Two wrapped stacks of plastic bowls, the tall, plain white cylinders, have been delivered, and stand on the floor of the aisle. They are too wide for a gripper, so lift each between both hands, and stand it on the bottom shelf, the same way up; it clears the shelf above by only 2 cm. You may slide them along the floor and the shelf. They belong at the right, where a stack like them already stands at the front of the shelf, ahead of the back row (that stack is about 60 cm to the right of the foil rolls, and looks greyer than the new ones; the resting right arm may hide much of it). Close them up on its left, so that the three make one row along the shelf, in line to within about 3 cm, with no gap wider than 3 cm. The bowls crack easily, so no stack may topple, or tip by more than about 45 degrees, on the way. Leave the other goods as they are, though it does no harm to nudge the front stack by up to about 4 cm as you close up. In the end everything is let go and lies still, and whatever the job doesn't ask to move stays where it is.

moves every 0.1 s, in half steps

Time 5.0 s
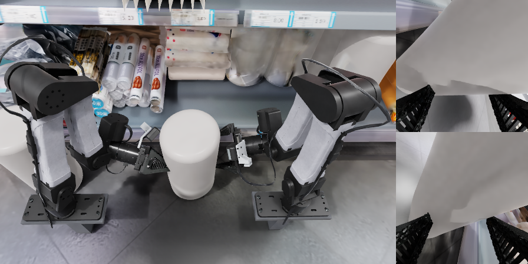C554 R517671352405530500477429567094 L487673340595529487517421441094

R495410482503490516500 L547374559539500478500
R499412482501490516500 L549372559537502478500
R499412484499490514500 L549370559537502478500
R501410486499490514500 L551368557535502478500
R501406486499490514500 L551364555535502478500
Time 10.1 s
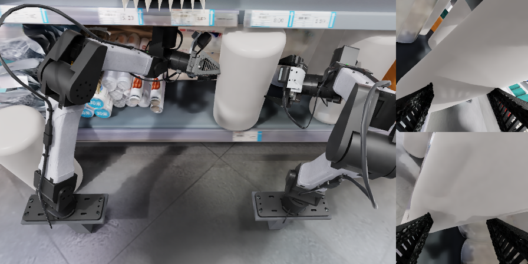C554 R556632391419532549514429569095 L524631396597509476492423437094

R485458527515484517500 L555442517519514485500
R476472507509484517500 L546462496515512489500
R472488493505484514500 L541482484510512493500
R475500489501486512500 L533496482506510496500
R481512487500490508500 L529510486502508498500
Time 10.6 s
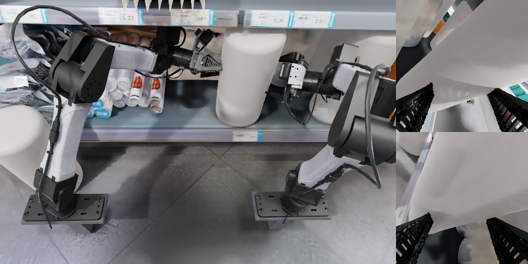C554 R557633395419531550515429569095 L526633400596509475491423437094

R491514489500494504500 L518508493502506498500
R502516492498498500500 L508508502502504500500
R517518491 L496506506
R529518490498500498500 L485504509
R528526463498508502500 L486512505500500500500
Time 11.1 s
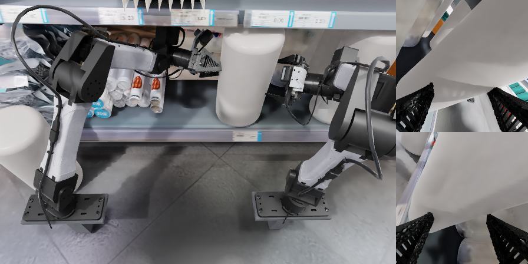C554 R559636395418530549514428568095 L525633400596509474489424436094

R523526435500516508500 L488516503498496496500
R513528413501520514500 L490522501496494494500
R497528412507518514500 L492524498500488494500
R486528425511514513500 L494518500510484495500
R480534431509510513500 L496516502516480495500
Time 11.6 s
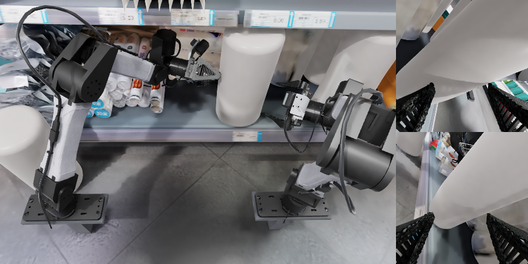C554 R560644379422524558526429565095 L522640397597507475490422439094

R471536438507502510500 L500508508524474495500
R463536444506492506500 L504496508532470496500
R455538446506486504500 L508488504538470496500
R443542447504478500500 L512478503544468498500
R431544446504472498500 L514476505548466499500
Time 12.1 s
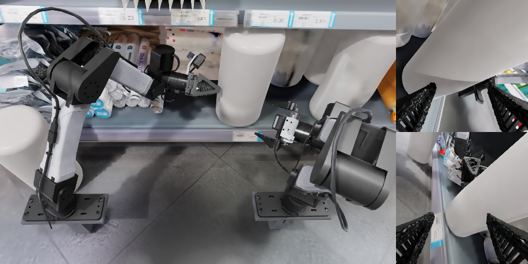C554 R551652368417520552524429566095 L522649393598512487500427432094

R436538455504470494500 L511478511546468500500
R438536465504470492500 L513484513546466502500
R435540473503468490500 L515490515546462504500
R447540479499476490500 L513484517542466502500
R448544491497480488500 L519468523536474498500
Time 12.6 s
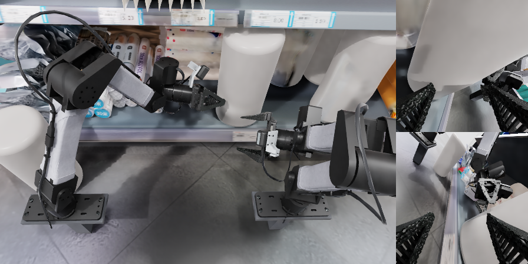C554 R536659360406520529505427568095 L525654389598520502514439422094

R446544503499480486500 L524454533530480494500
R448544505497482486500 L524448531524486491500
R447546513499488486500 L546448533523488491500
R445542521505492486500 L566446536521490491500
R455536522505498488500 L566450534519492491500
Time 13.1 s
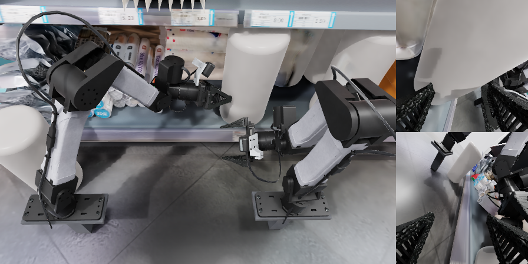C554 R524668356404527507486432572095 L531650392598518508516445418094

R453534522506504492500 L574470532514494495500
R447532521508506494500 L576488532508492498500
R459526516506508494500 L558496533506492500500
R457516512510508497500 L565498529504492500500
R453510510516506499500 L571500528502492500500
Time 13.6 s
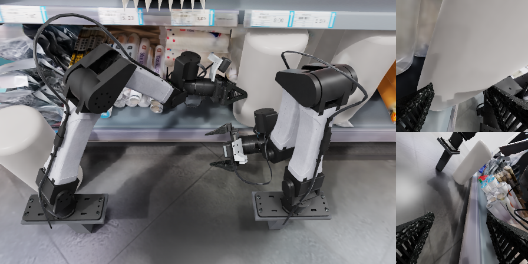C554 R514675354405530501479432570095 L542648394599515507514449415094

R464512504510506497500 L586500533502490500500
R481502515508512498500 L593502529500492502500
R496488532510516501500 L593504529498490502500
R502492530506516500500 L588506533498490502500
R503498524504514498500 L580508534498488504500
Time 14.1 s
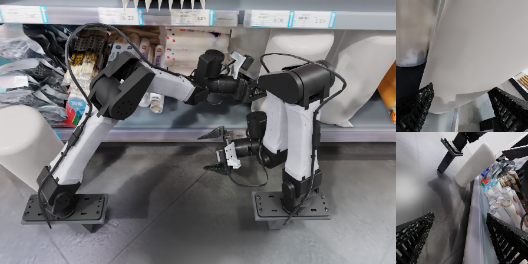C554 R509676353404529499478430568095 L560647397599514506512450414094

R503500522502514498500 L570510534498488504500
R505502518502512496500 L558512531498488504500
R505504510500508498500 L539514528496488504500
R504504504 L531514528496488504500
L529514526496488504500
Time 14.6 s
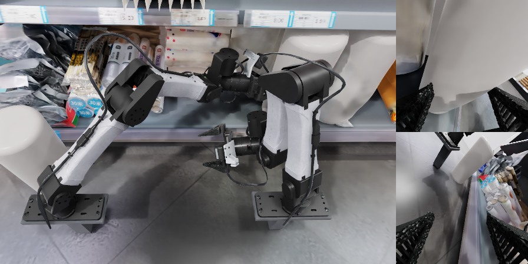C554 R510676355405530505481429568095 L569647399599514505512450414094

L531514526498488504500
R502502496 L529514524498488504500
L525516521498488504500
L523516521498488504500
L525516521498488504500
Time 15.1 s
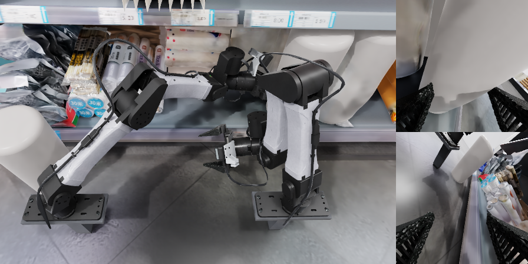C554 R510677355405531505481429568095 L573647400599514506512449415094

L525516521498488504500
L521516521498488504500
L513516519498488504500
L509516519498488504500
L507516518498488504500
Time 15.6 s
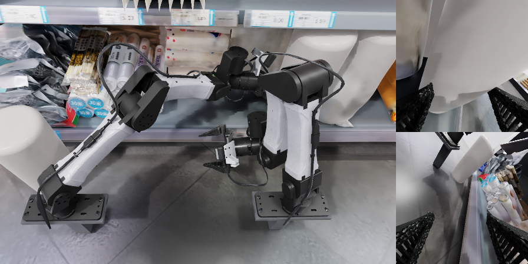C554 R510677355405531505481430568095 L575647400599515506513449415094

L507516518498488504500
L507516518498488502500
L505516516500490502500
L501514516500492502500
L497510514500494502500
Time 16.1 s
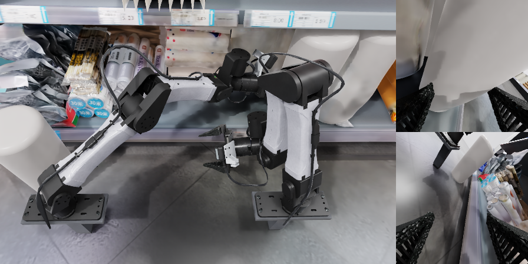C554 R510677355405531505481430568095 L576649401598516509516449415094

L497504512
L498498508
L498496504
L498496502
hold
L500496498
L500496498
L500496498
L500496498
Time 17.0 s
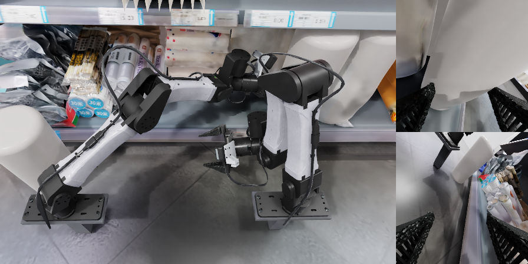C554 R510677355405530505481430568094 L576649402598517510517449416094

L500496498
L500496498
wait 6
L478504499496498504500
L456510500492494508500
L411506481483488515500
L375460469481482513500
L356390454488480505500
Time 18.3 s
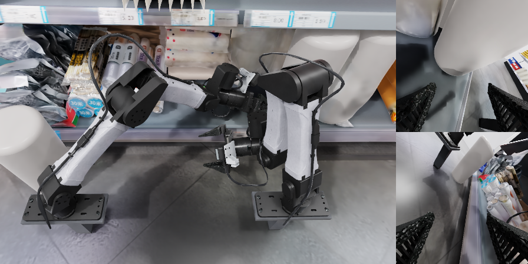C554 R510677355405530505481429568094 L564667396593535510530441425094

L359342448496478494500
L357344440498480492500
L353378436494480496500
L343420440490480501500
L335446445488480507500
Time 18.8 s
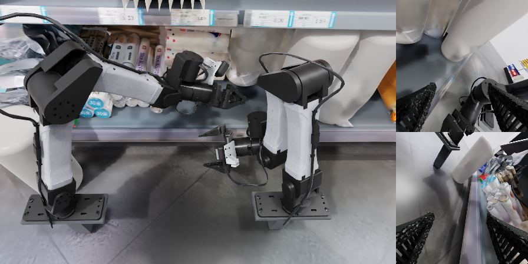C554 R510677355405530505481429568094 L532644381590538519541437434094

L324466451485480513500
L320476452485480515500
L316490456483478519500
L314504458481478521500
L312512460479478525500
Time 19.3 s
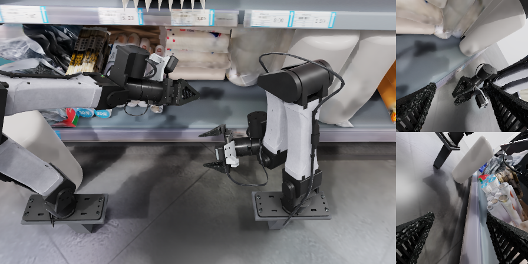C554 R510677355405530505481429568094 L496638377582547533557436449094

L312516456477480525500
L314512450475480525500
L319510442471480522500
L325500435469478518500
L334484429469476514500
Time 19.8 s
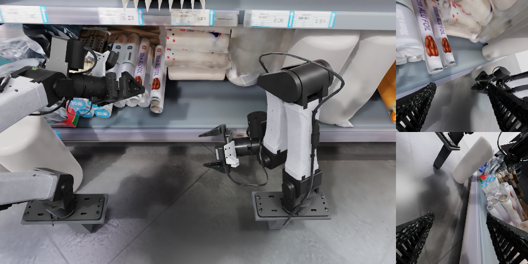C554 R510677355405530505481429568094 L457636376564561547576440475094

L346454428473472511500
L356434424478468507500
L362432421478464505500
L368434419478460503500
L374444419476458501500
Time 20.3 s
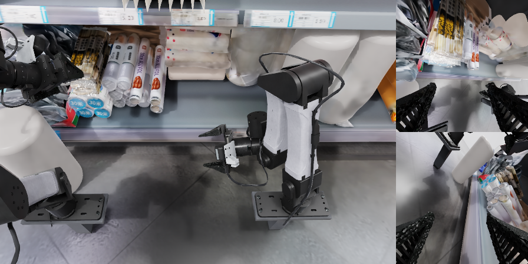C554 R510677355405530505481429568094 L423623372540569560584445507094

L378454427474458497500
L377476433470460494500
L375488437470460492500
L375510437469462488500
L371524439469462488500
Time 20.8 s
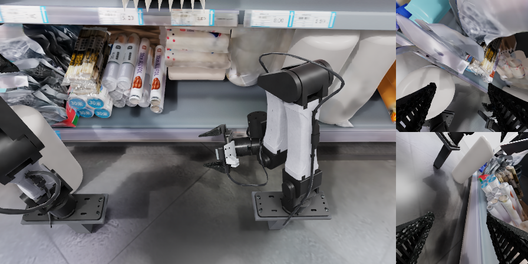C554 R510677355405530505481429568094 L384617363515580559572451549094

L375550439467466482500
L381566442467470478500
L395590442470474470500
L405604445470474466500
L426624454474478459500
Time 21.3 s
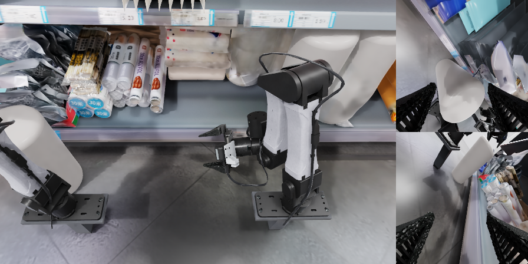C554 R510677355405530505481429568094 L357636353518588544548453574094

L438636465476480457500
L467648474479480449500
L489652481479480443500
L519650489479480439500
L542646494479482435500
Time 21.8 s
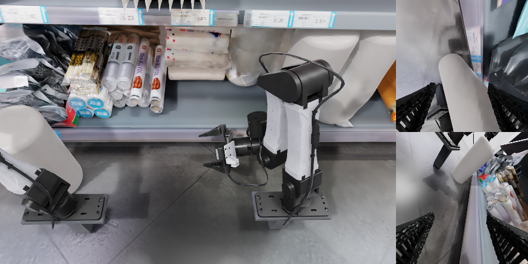C554 R510677355405530505481429568094 L350669349542584534523454586094

L566642498476482433500
L584640502474484430500
L590624503471486438500
L590606505471490446500
L576572502474492459500
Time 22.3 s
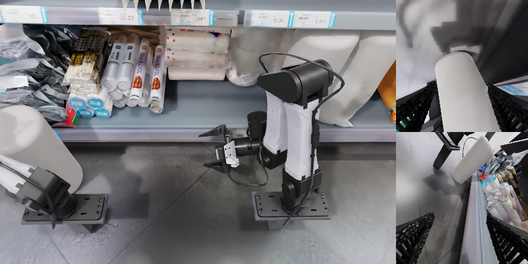C554 R510677355405530505481429568094 L359699349565572525503464593094

L562550497476494469500
L546518494481496475500
L538496492487496479500
L534484492491498481500
L532480492493498482500
